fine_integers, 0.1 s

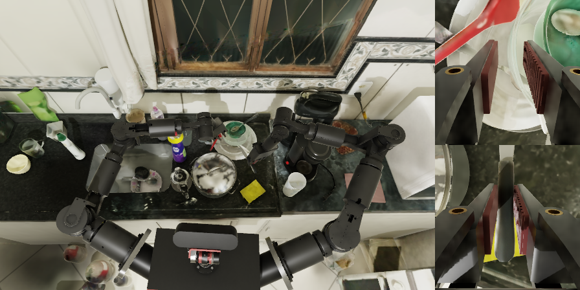R 404 -182 305, 12 15 -98, 41 -91 -9, 14. L 567 -31 261, 30 -22 -93, 54 -76 36, 23. Camera -131 -18 1432, 48 1 -88, 5 -100 2
40424,-18153,30513,-29444,-6306,-2232,1421,56651,-3072,26069,26705,8757,3209,2261

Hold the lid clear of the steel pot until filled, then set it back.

40623,-18564,31873,-29479,-6235,-2217,943,56454,-2867,27383,26704,8755,3209,5766
